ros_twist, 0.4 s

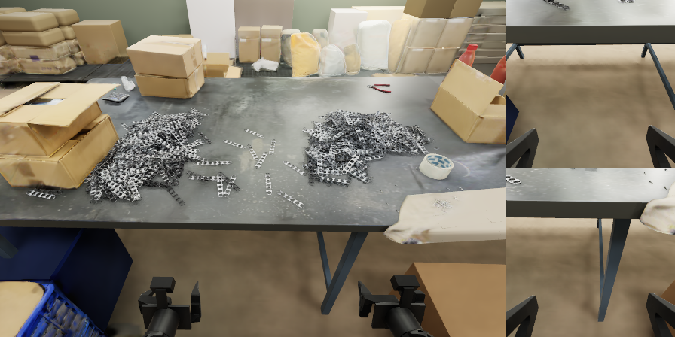R 443 -249 10, 93 -2 -37, -1 -100 2, 89. L 444 251 0, 93 0 -37, -1 -100 -1, 89. Base. Camera 155 59 633, 77 1 -64, 0 -100 -1

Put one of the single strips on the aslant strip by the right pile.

right_twist: {linear: {x: -0.005, y: 0.001, z: 0.007}, angular: {x: 0.01, y: 0.01, z: 0.00}}
right_gripper: {position: 0.089}
left_twist: {linear: {x: 0.002, y: -0.006, z: 0.022}, angular: {x: 0.10, y: 0.09, z: -0.17}}
left_gripper: {position: 0.089}
cmd_vel: {linear: {x: 0.000, y: 0.000}, angular: {z: 0.000}}
